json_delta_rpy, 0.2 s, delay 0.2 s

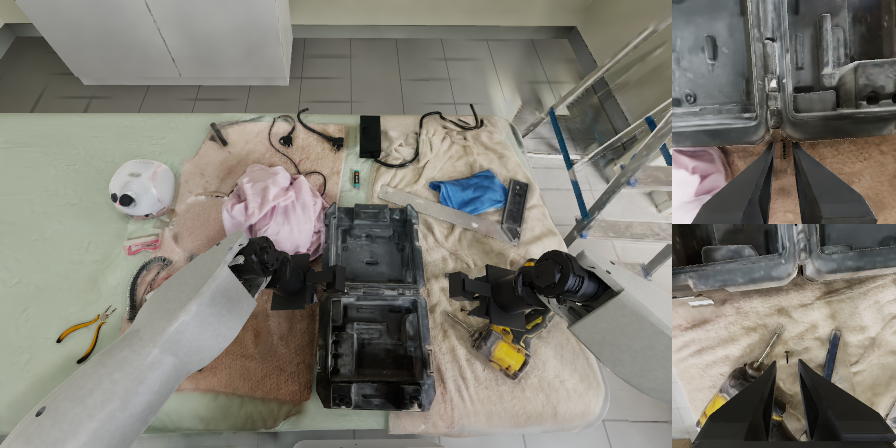R 476 -159 41, 4 26 -96, 99 -13 0, 26. L 506 154 19, -2 -39 -92, -100 6 -1, 21. Camera 328 111 678, 46 -1 -89, 0 -100 1

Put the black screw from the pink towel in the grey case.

{"left": {"position": {"x": -0.3, "y": -1.7, "z": -5.7}}}
